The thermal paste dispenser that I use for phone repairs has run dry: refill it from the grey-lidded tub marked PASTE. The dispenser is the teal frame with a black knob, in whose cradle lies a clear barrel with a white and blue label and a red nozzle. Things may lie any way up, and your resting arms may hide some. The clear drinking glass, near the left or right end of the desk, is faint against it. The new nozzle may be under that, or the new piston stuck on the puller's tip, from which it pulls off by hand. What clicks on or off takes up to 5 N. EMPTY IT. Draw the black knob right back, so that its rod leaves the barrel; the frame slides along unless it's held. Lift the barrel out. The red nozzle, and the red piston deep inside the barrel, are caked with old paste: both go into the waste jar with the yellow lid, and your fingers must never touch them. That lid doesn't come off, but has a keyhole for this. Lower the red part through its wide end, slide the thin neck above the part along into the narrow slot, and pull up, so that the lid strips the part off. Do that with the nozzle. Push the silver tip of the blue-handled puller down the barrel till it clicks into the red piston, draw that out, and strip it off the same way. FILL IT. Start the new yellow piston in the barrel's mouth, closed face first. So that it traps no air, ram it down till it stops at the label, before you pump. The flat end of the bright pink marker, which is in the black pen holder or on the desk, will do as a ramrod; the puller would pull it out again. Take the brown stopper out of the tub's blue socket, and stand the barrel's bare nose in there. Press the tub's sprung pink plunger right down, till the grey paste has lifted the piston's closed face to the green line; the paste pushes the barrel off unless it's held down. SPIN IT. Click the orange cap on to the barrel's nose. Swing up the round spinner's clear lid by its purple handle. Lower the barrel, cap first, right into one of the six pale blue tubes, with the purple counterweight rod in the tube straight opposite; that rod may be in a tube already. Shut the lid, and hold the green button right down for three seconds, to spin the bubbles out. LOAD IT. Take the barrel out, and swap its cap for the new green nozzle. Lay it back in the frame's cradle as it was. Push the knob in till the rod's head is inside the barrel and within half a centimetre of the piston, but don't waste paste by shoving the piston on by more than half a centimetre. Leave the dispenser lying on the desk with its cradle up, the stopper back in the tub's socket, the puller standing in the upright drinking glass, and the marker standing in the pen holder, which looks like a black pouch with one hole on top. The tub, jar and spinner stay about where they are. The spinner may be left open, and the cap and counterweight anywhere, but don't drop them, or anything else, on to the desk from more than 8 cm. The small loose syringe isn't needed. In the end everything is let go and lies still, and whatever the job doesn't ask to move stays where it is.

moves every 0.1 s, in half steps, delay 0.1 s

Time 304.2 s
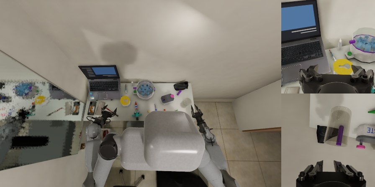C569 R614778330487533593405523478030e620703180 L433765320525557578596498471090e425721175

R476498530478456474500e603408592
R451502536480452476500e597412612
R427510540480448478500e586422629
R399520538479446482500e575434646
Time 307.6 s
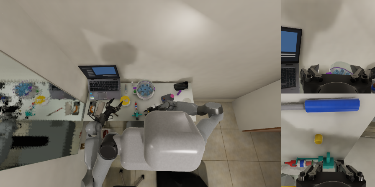C569 R498816308427568492513502401030e626708292 L452740328547529583588472461085e422724178

L545452512508510479495e476506518
L551450510506510474495e468500520
L544460507506508478500
L548460506506510478500
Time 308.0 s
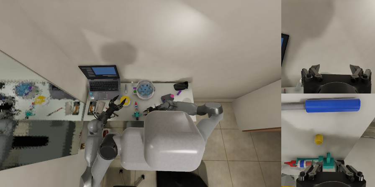C569 R498816309427568492513503401030e626708292 L462730331556516581579460454082e418725182

L554454504504514476500e470506528
L550460502502512478500e462496525
L550464500500512480494
L558460497498516478494
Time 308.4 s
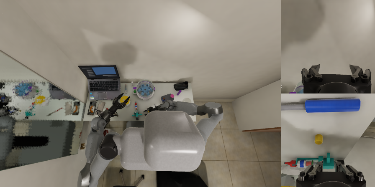C569 R498816308427568492513502401030e625708292 L473720331564503577566447447080e413727187

L550464498498514480500e465502531
L553472494495516482500e453492534
L565476487491520481500
L553480488491516485500
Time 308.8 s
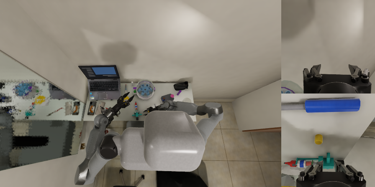C569 R498816308427568492513502401030e625708292 L484713330572495569551437442076e406728194

L556488482489518489493e453484540
L566494477483522491493e434474553
L554498480486518495495
L550508478484518499495
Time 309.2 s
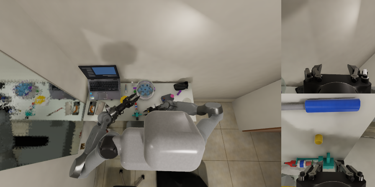C569 R498816308427568492513502401030e625708292 L495711327579495561539428443071e399726202

L558522473478520500500e441466560
L546516478484516501500e435454555
L538530475483516507500
L540544471477516510500
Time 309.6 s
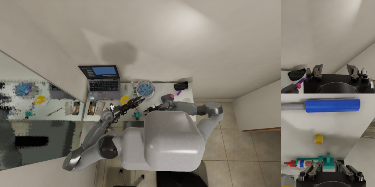C569 R498816308427568492513502401030e625708292 L505714321587503550531420449067e388720213

L530534476483512509500e456456555
L524538478485510513494e449442558
L526558472478512518494
L522546476483510513500
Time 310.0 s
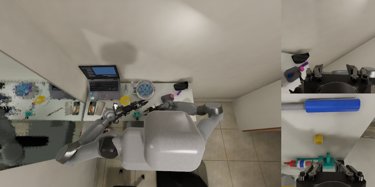C569 R498816308427568492513502401030e625708292 L511724316590517541535416458063e380713223

L516546479485508515500e476466548
L512562479482508521500e475464558
L507554483486506519500
L503554482484504519495
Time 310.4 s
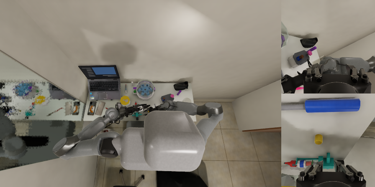C569 R498816308427568492513502401030e625708292 L514735312589533533543416467061e377708233

L499564482482504521495e497500534
L501552484487504517500e495496536
L493556487488502521500
L491564485486502523500
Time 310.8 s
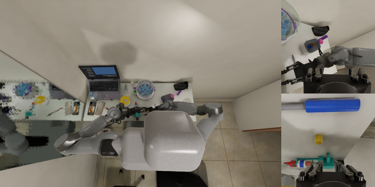C569 R498816308427568492513502401030e625708292 L513747308583548527555420475057e377709239

L493554487486500519500
L489556489486498519495e502504530
L485562487486500523495e503504536
L485558489488500521500
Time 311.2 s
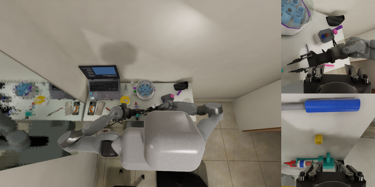C569 R498816308427568492513502401030e625708292 L511760305574564521567428483055e378713244

L485554491490498519500
L477562488488496523500e510516527
L481554488488498521500e508508531
L481554492488496521500
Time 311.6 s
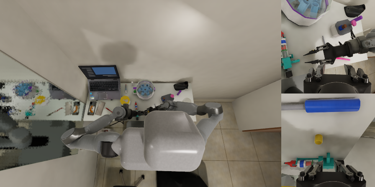C569 R498816308427568492513502401030e625708292 L506772303562577517578439489053e380717248

L475560492488494523500
L479554490488496519500
L477556492490496519494
L470562494490494523494e514514527
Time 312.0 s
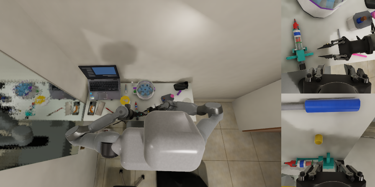C569 R498816308427568492513502401030e625708292 L501784301549586512587451497052e383721253

L473558492490494521500e512510531
L471558492490494521500
L469562489488492523500
L473556492490492519500
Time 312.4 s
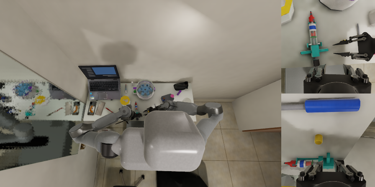C569 R498816308427568492513502401030e625708292 L494797299533594507594467504048e386724257

L484534497495496512500e504500520
L484530497495496510500e502494524
L480530496495496512500
L480530494495496512500
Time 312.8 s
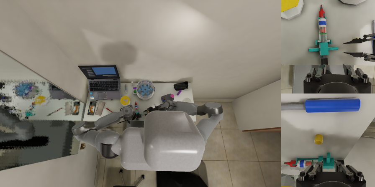C569 R498816308427568492513502401030e625708292 L490804298524597504597476509048e388726261

L490522497495498508500
L490518499497498508500e502494522
L492516499498498506500e500490524
L492512499
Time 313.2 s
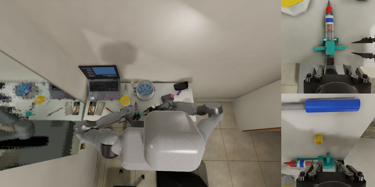C569 R498816308427568492513502401030e625708292 L487808297518598502598482511048e390727263

L492512499498498504500
L492512499
L496512498498498504500e503494518
L496510498e500490522
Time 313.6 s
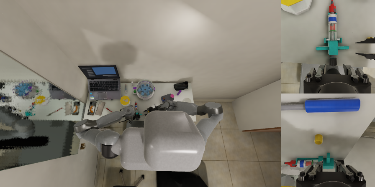C569 R498816308427568492513502401030e625708292 L486811297516599501598484512048e390727264

L496504500
L496502500
hold
hold
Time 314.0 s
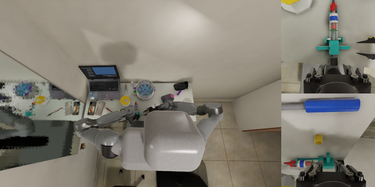C569 R498816308427568492513502401030e625709292 L485812297515599500598485512048e390726267

hold
R488512499 L502518500500500502500
R476522498 L502534498
R466530495 L506544496
R462532493 L504550494
R470524494 L504538496
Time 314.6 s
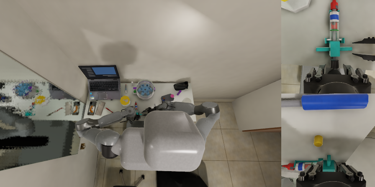C569 R495820308427568492513502401030e622711294 L486817297514599501598486513048e391727267

R480514496 L502524496
R492506501502500500470 L502510498498500500460e503498510
R498502502502500500470 L502504496498500500460e501496510
R500500500500500500481 L502500502500500500464
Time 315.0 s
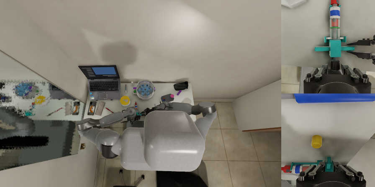C569 R490823308427568492513503401015e619715295 L487822296514599500598486513031e392729267

R500500500500500500491 L500500502500500502476
R500500500500500500491 L500500502500500502476
R500500500500500500491 L500500502502500500476
L501500492
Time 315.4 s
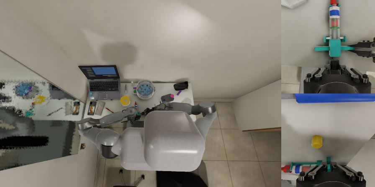C569 R490823308427568492513503401010e619715295 L487822296514599500598487513025e393729268

L501500482
L502500472
L503500466
L505500464
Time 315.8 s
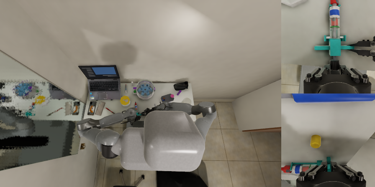C569 R490823307427568492514503401010e619715295 L487822295513599502598487513025e392728267

L504500474
L504500478
L504500478e498494506
L504500474e498494506
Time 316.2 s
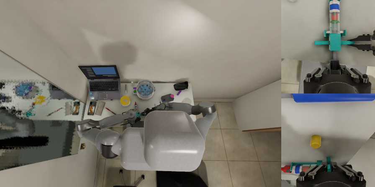C569 R490823307427568492514503401010e619715295 L487822292513599502598487513025e392728266

L502500476
L502500478
L504500478
L503500482
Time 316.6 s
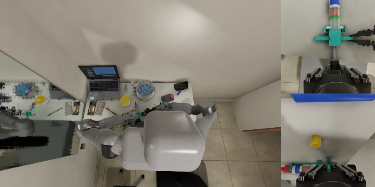C569 R490823307427568492513503401010e619715295 L487822289513599501598486513025e391728266

L503500486
L501500488
L501500488
L501500490
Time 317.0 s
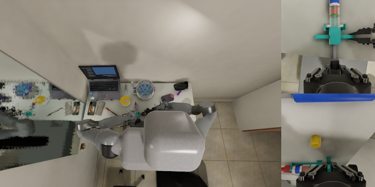C569 R490823307427568492513503401010e619715295 L487822288513599501598486513025e391728266

L500500494
hold
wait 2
R500500500500500500521 L500500498498500500520
R500500500500500500521 L500500500498500500520
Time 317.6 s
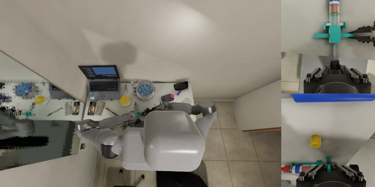C569 R490823307427568492513503401011e619715295 L488822287514599500598486513026e391728266

R500500500500500500517 L500500502500500500517
R498498494500498500505 L499500508502500500505
R498498494 L500500506
R498498496 L500500506
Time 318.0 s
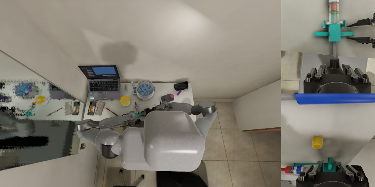C569 R491824308427568493513503401029e619715295 L488822286514599500598486513043e391728266

L500500504
R504488498 L498474504
R510476499 L496446504
R518466503 L497448536512498505500
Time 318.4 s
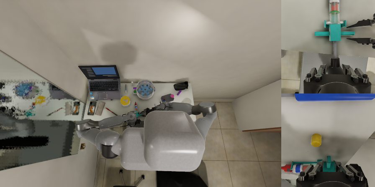C569 R491822307427568492514503401029e619714295 L487820286513599499598487513043e391727266

R522460506 L497464564521498510500
R518468505 L502478552516498505500
R516484505498508498500 L500488554518498505500
R516496503496514496500 L495496568523498510500
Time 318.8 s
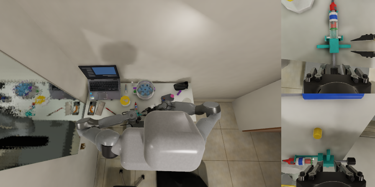C569 R493816307427568492514503401029e623710294 L486814295509599509599490513043e391727268

R514498501496514496500 L499498564521498510500e520508532
R518500497493518493500 L495500564519496512496e521506534
R524500498491522491500 L492500572521498514500
R522498498493522491500 L495500566521498512500
